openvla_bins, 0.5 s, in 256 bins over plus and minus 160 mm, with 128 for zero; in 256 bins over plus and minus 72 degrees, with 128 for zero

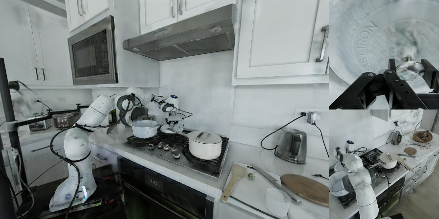R 74 168 1267, -2 83 56, -100 2 -7, 37. Camera 459, -1 -99 -16

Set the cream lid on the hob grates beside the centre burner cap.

130 85 110 129 130 129 166
